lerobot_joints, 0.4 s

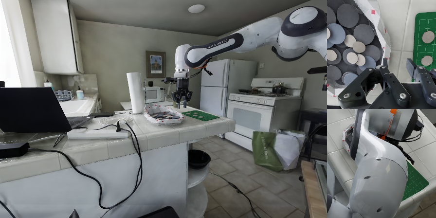R joints -37 39 51 -83 -31 108 -142, 700 3 71, 1 0 -100, -37 -93 -1, 42. Camera 230 694 237, 65 -73 -21, -75 -67 -2
{"j1.pos": -37.2, "j2.pos": 39.2, "j3.pos": 51.0, "j4.pos": -83.1, "j5.pos": -31.5, "j6.pos": 108.2, "j7.pos": -142.3, "grip.pos": 48}

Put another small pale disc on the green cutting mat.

{"j1.pos": -27.4, "j2.pos": 45.2, "j3.pos": 49.1, "j4.pos": -72.3, "j5.pos": -33.4, "j6.pos": 103.0, "j7.pos": -138.9, "grip.pos": 47}
